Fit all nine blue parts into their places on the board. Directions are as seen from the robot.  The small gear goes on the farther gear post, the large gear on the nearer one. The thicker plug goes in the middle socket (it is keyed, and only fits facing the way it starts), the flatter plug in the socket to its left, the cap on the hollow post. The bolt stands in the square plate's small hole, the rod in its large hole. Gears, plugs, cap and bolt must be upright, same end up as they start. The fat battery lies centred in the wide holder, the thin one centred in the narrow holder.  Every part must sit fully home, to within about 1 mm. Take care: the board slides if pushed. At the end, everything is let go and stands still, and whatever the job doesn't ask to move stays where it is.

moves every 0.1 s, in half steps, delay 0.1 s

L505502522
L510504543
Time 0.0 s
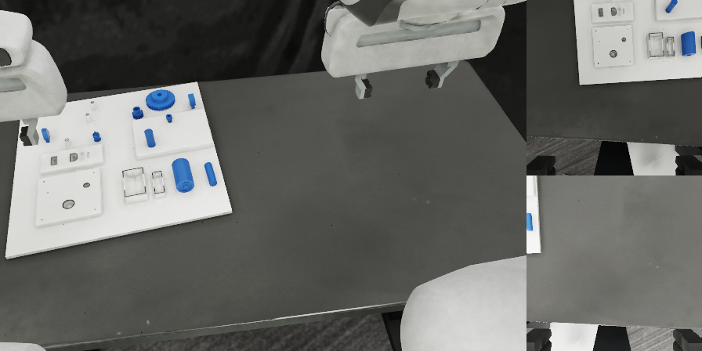C548 R542598376501600501598499518078e562514262 L419601355500600498598501518077e439513243

L516510570
L523520591
L530530606496496499500
L527530586493496498500
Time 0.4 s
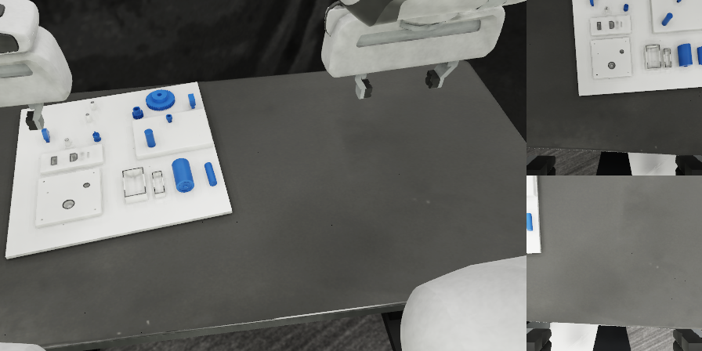C548 R542598376501600501598499518078e562514262 L420601364498600501599502517077e438511251

L528536588492494496500
L529538590494494495500
L529538598497494497500
L527532579497496497500
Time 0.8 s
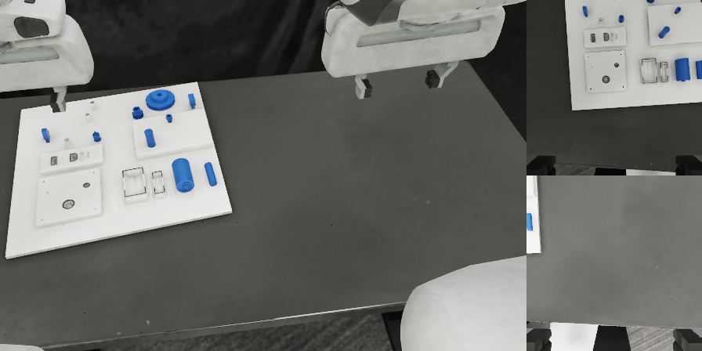C548 R542598376501600501598499518078e562514262 L423604376498600500598502518077e436508265

L528538581497496497500
L527542586497494497500
L530546593497494497500
L526540576497496497500
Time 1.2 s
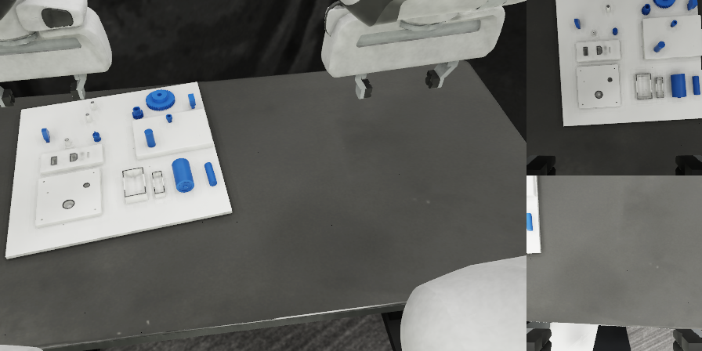C548 R542598376501600501598499518078e562514262 L425608386498600500598502518077e434507278

L525544580497496497500
L524548583497496497500
L527552590497494499500
L524546574
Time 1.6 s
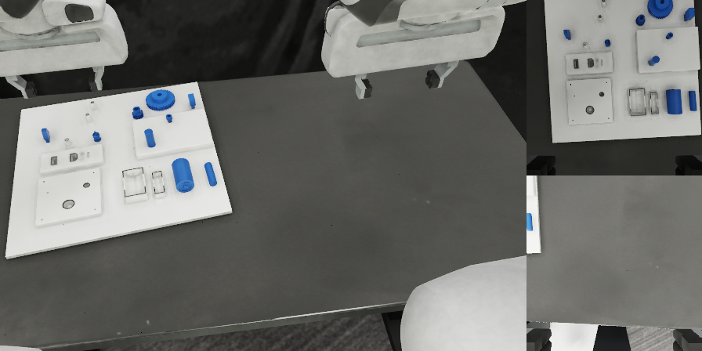C548 R542598376501600501598499518078e562514262 L428613395499600500598501519077e433509288

L523550579
L522554581
L522558589
L519550572
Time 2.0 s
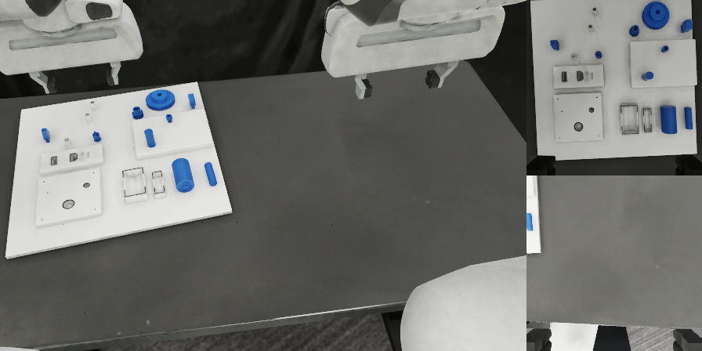C548 R542598376501600501598499518078e562514262 L430618405501600499598499520077e432511300

L518554576499496503500
L517558579
L519562586
L516552570
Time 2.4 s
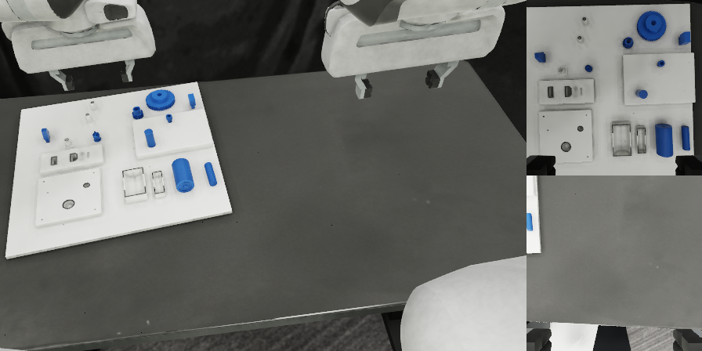C548 R542598376501600501598499518078e562514262 L433625416502600499598499521077e431517312

L517556574
L517558579
L519562586
L515554573
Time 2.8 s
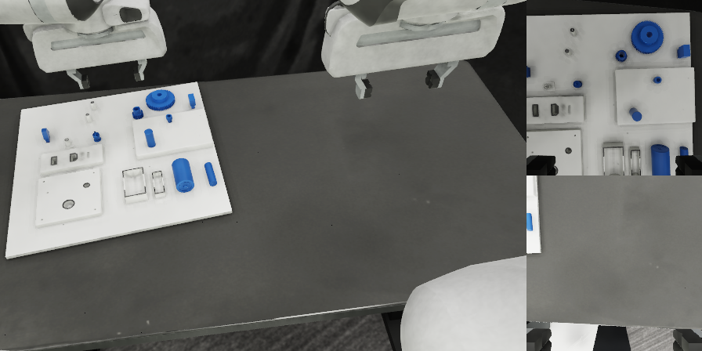C548 R542598376501600501598499518078e562514262 L435631424502600499598499521077e431522321

L515558575499496504500
L517560579
L517564587499496504500
L514554571
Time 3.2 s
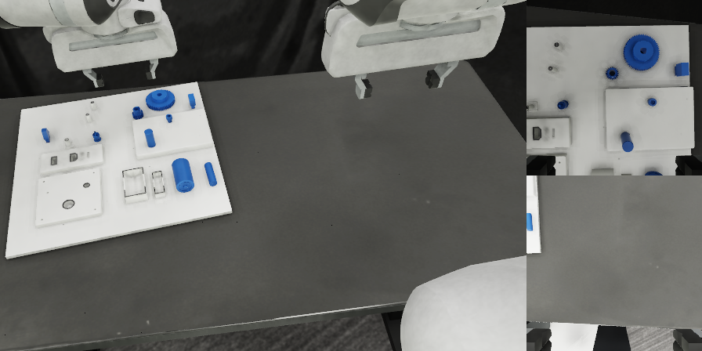C548 R542598376501600501598499518078e562514262 L437638434502600500598498522077e431529330

L513558574499498504500
L512558576497498505500
L513562582498496507500
L509552568498496507500
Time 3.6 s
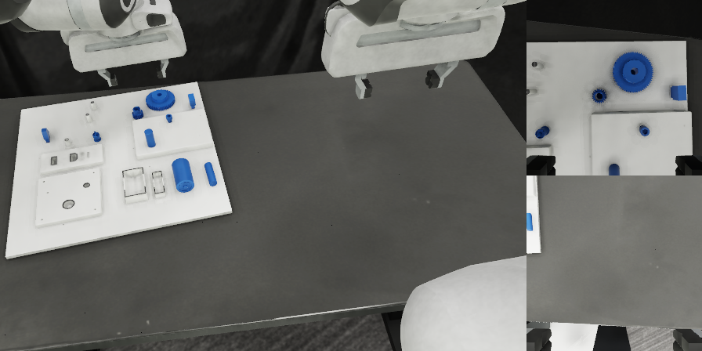C548 R542598376501600501598499518078e562514262 L440645445503600501597497522077e432539339

L512556572498496507500
L513558574498498507500
L512558576498498507500
L509548562498498507500
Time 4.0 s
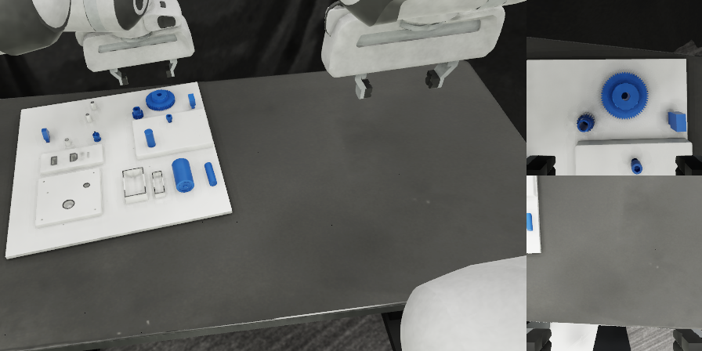C548 R542598376501600501598499518078e562514262 L442651453503600501597497523077e433548345

L505552549497496505500
L503550537497496505500
L501548529498496507500
L502544525498498507500
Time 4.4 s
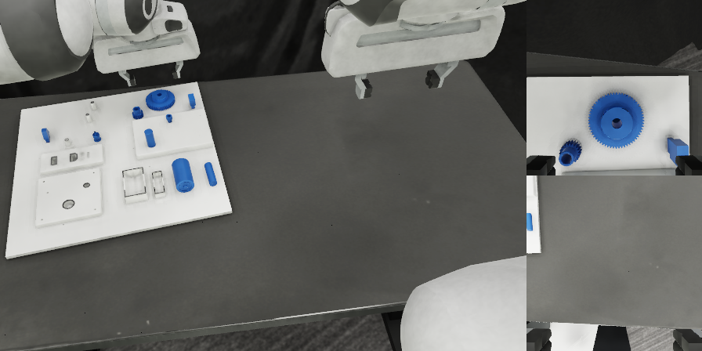C548 R542598376501600501598499518078e562514262 L443657459503600501597497523077e434558349

L502536520498498507500
L500532515498498507500
L499530511498498507500
L498530507498498507500
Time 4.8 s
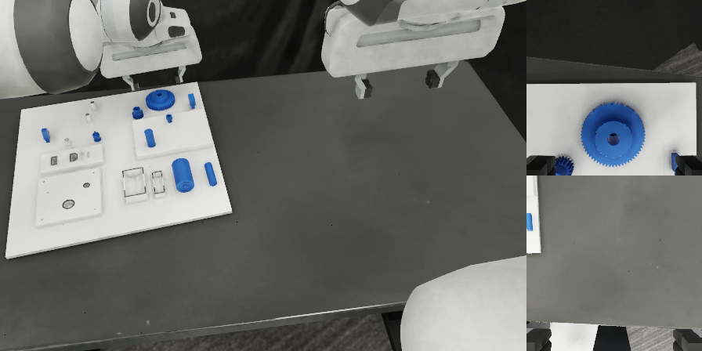C548 R542598376501600501598499518078e562514262 L443661461503600501597497523077e434563351

L498530507498498507500
L500530506498498507500
L500526506498498507500
L500520506498498507500
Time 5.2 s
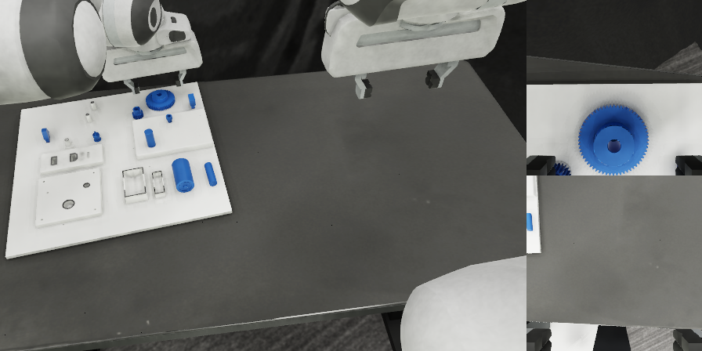C548 R542598376501600501598499518078e562514262 L443664461503600500597497523077e434565352

L497516505500498506500
L497512505500498506500
L497510505500498506500
L499510504500498506500
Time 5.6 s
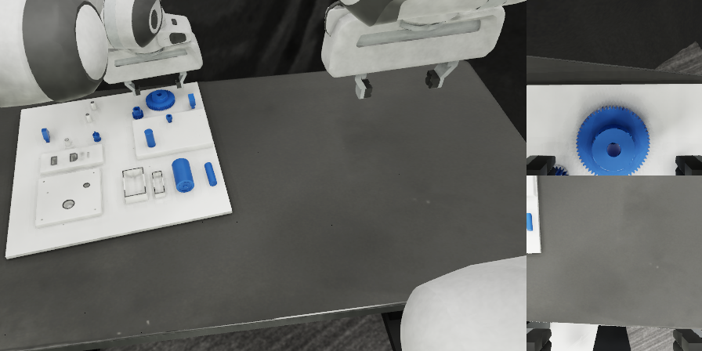C548 R542598376501600501598499518078e562514262 L443665462502600500597498523077e434566352

L499510504
L501510502
L501506502
hold
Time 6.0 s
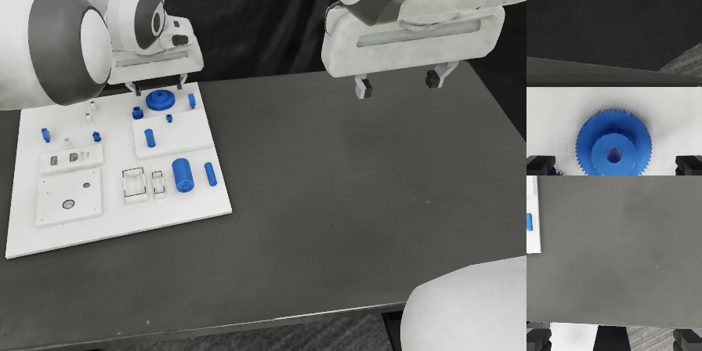C548 R542598376501600501598499518078e562514262 L443666462500600500597500524077e435567353

hold
L497496499
hold
hold
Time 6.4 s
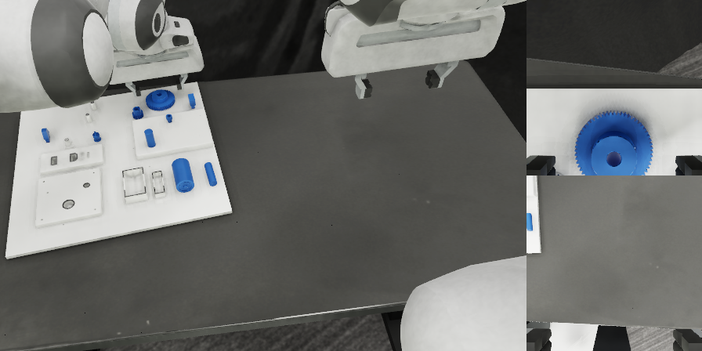C548 R542598376501600501598499518078e562514262 L443667462500600500597500524077e435568353

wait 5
L500500500500500500495
L499502503500500500495
L499510503500500500491
L499516503500500500491
L499516503500500500491
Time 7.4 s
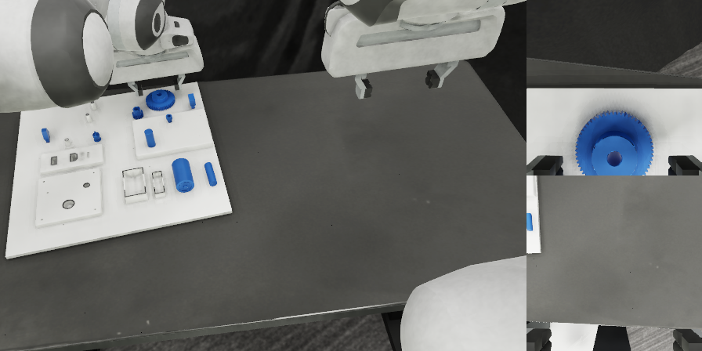C548 R542598376501600501598499518078e562514262 L443667462500600500597500524062e435568353

L499520504500500500491
L499522504502500499491
L498520507
L499518509
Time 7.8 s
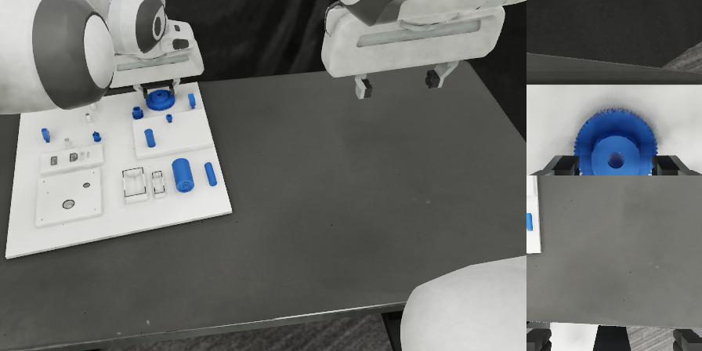C548 R542598376501600501598499518078e562514262 L443669462500600499597501524048e435569353

L499518511
L500514513
L500512513
L500510513
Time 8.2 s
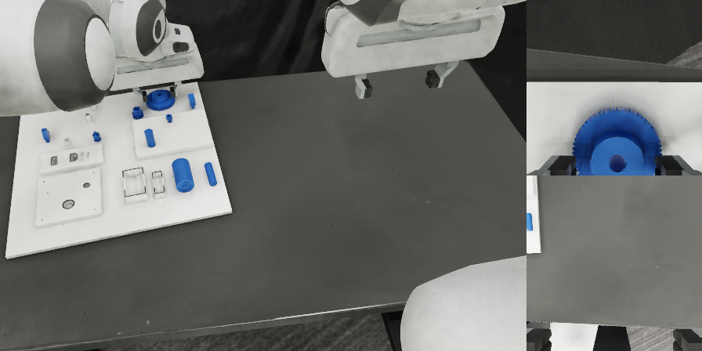C548 R542598376501600501598499518078e562514262 L443670461500600498597501524050e435569353

L500508513
L500508513504500499495
L500508513504500499495
L499508511504500499491
L501506508502500499491
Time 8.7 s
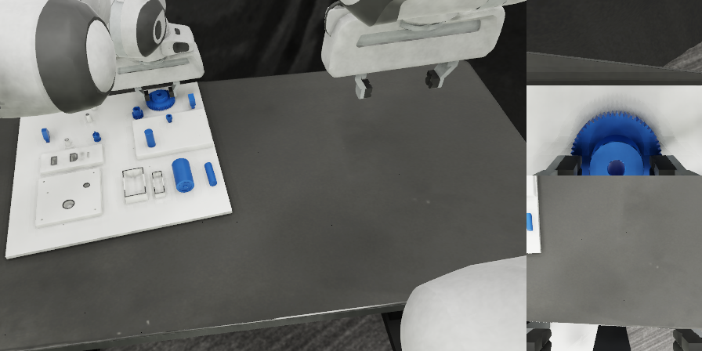C548 R542598376501600501598499518078e562514262 L443670462500600499597500524042e435570353

L499504504502500499491
L501502502500500500491
L500500500500500500495
L499500498500500500495
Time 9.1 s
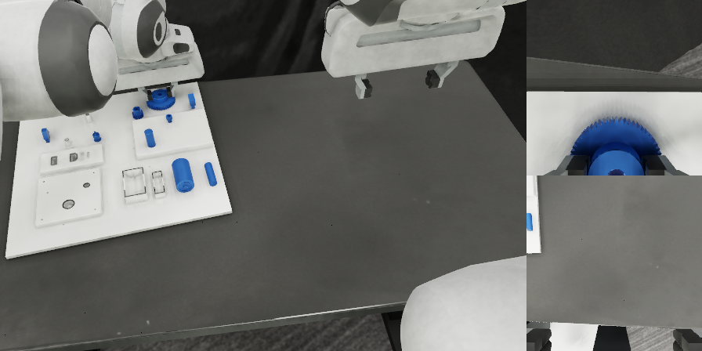C548 R542598376501600501598499518078e562514262 L443671463500600500597500524033e435571354

L499500498500500500495
L499500498500500500506
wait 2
L499480498
L499462498
L494430494
L489402491
L467406475
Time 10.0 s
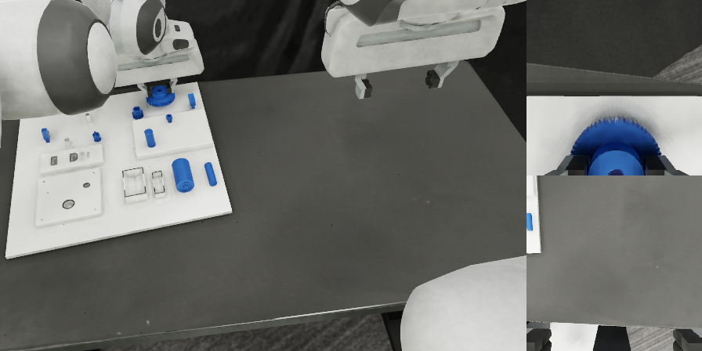C548 R542598376501600501598499518078e562514262 L443668464500600502597500524033e435570353

L447422458
L425450442493502498500
L414472433493504498500
L411482430493504498500
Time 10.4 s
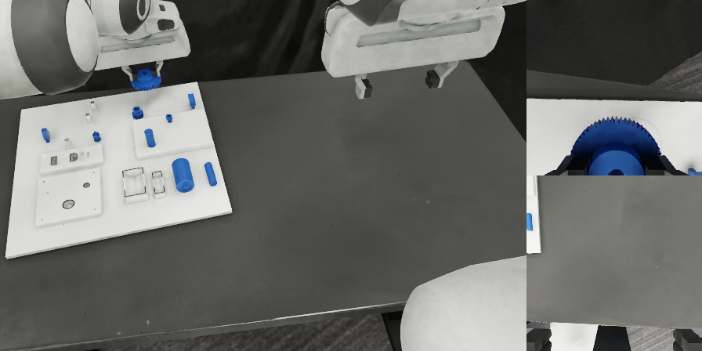C548 R542598376501600501598499518078e562514262 L433658462499600502597501526033e432561351

L439486442495504497500
L444484442497504497500
L442480443499506496500
L431478440499506496500
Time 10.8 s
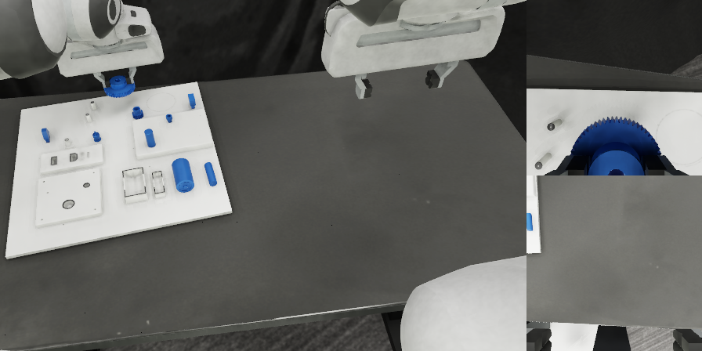C548 R542598376501600501598499518078e562514262 L423658458499600501597501526033e427557349

L424478438
L429478441
L448480447
L470496457
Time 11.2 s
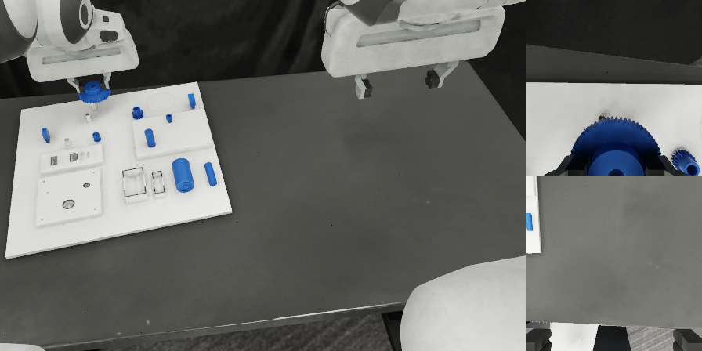C548 R542598376501600501598499518078e562514262 L411658452498600501597501525033e423553346

L489508466
L497516471
L500518475
L500512479
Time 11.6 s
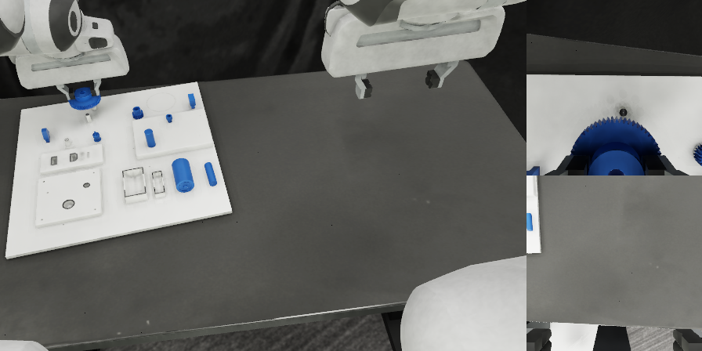C548 R542598376501600501598499518078e562514262 L408660449498600500597501525033e421551345

L499512484
L498512488
L499514490
L499516490
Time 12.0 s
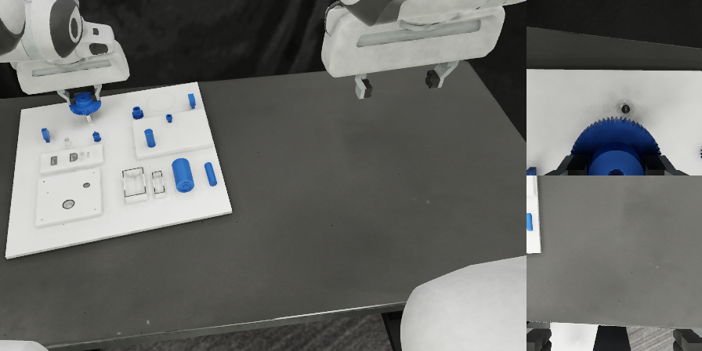C548 R542598376501600501598499518078e562514262 L408662449498600500597501525033e421552346

L499518490
L499512492
L499506492
L499500492
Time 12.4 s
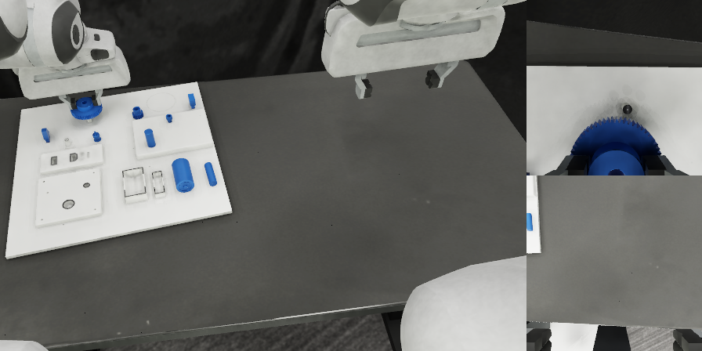C548 R542598376501600501598499518078e562514262 L408664448499600500597501525033e421553346

L500496494
L500496494
L500496494
L500496494
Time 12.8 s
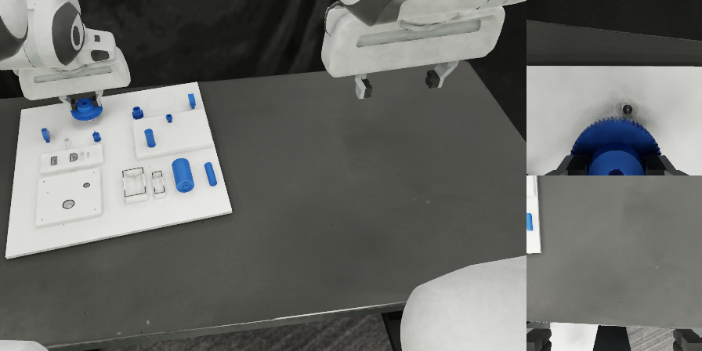C548 R542598376501600501598499518078e562514262 L408665448499600500597501524033e421553346

L500496494
L502496493
L502496493
L505496494
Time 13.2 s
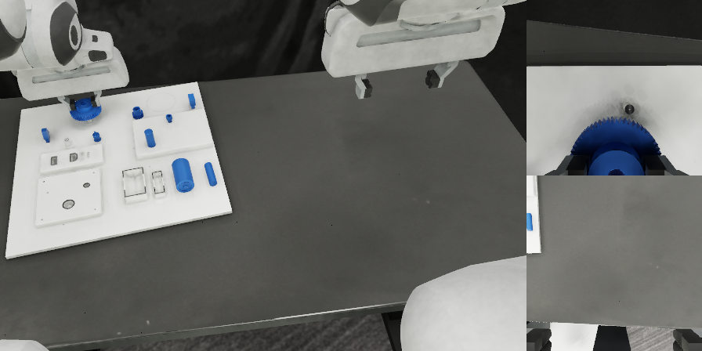C548 R542598376501600501598499518078e562514262 L407665448500600500597500524033e420553346

L505494494
L503494497
L503494497
L502496499
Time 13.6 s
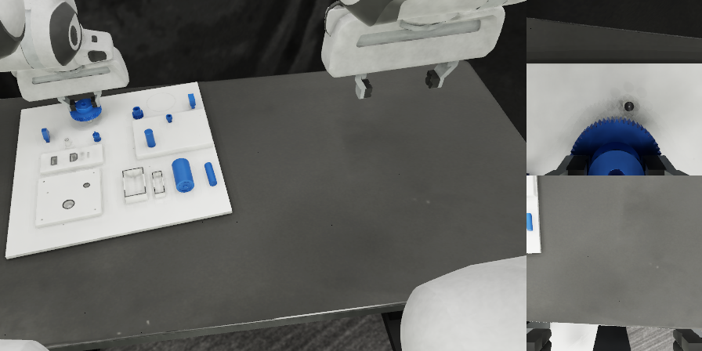C548 R542598376501600501598499518078e562514262 L407665447500600500597500524033e420553346

hold
L502502499
L501506497
L501508497
L502508499
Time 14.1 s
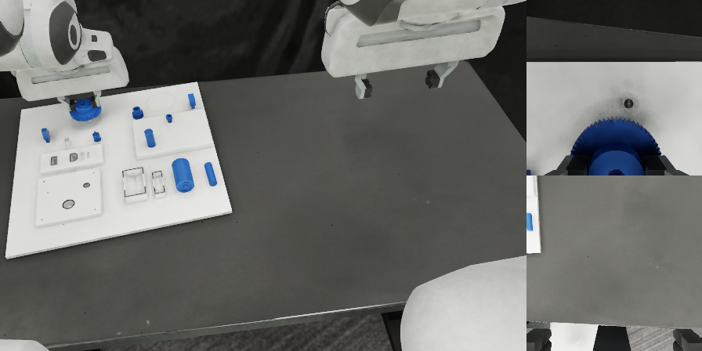C548 R542598376501600501598499518078e562514262 L408664447500600500597500524033e420552346

L501506502
L501504502
L501504504
L501502504
L501502504
L499502503
L499502503
L499504503
L499504503
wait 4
L499506503
L499508503
L499510504
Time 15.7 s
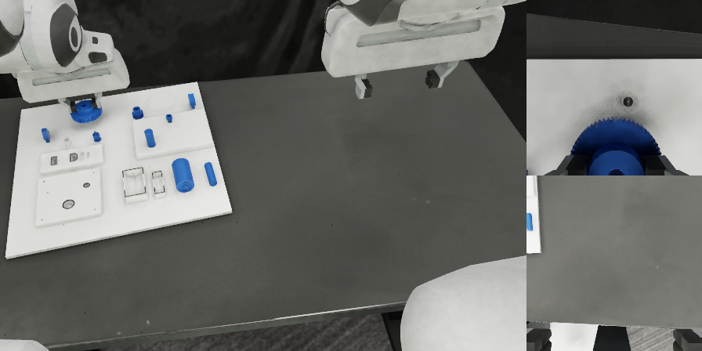C548 R542598376501600501598499518078e562514262 L408665447500600500597499524033e420552346

L497510505
L497512505
L497514505
L497518505
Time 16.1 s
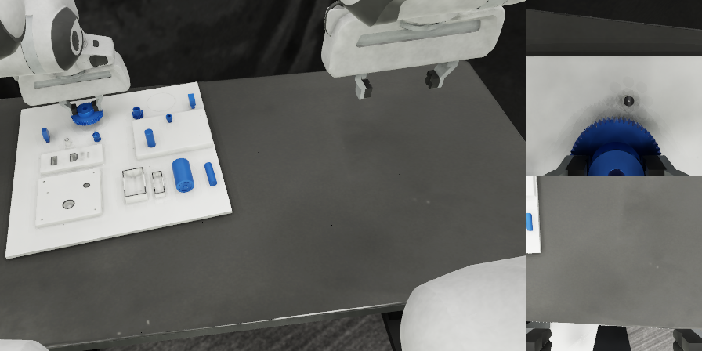C548 R542598376501600501598499518078e562514262 L408667446501600500597499524033e420553346

L497522505
L497526505
L497528505
L497530505
L497534505
L497534505
L497536505
L497536505
L497536505
L497536505
L497534505
L497534505
L497534505
L497534505
L497536505
L497534505
L497534505
L497534505
L497534505
L497536505
L496536508
L495538510
L495538510
L495538510
L497536505
L501524502
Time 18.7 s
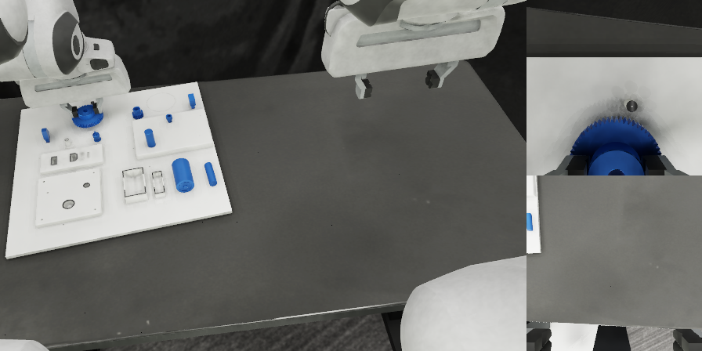C548 R542598376501600501598499518078e562514262 L408670447501600501597499524033e420555347

L499510503
hold
hold
hold
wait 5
